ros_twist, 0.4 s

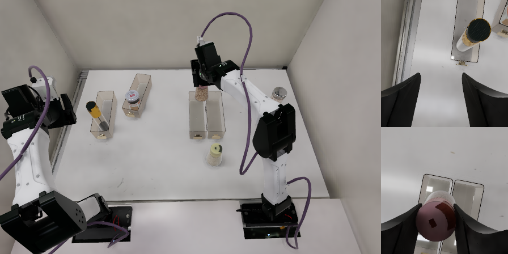R 499 -70 198, 74 13 -66, 16 -99 -1, 48. L 300 429 230, 75 14 -65, 19 -98 0, 64. Camera -131 -2 849, 52 -2 -85, -2 -100 1

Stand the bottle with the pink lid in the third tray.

right_twist: {linear: {x: 0.010, y: 0.024, z: -0.025}, angular: {x: -0.02, y: 0.05, z: 0.02}}
right_gripper: {position: 0.029}
left_twist: {linear: {x: 0.000, y: 0.000, z: 0.000}, angular: {x: 0.00, y: 0.00, z: 0.00}}
left_gripper: {position: 0.065}
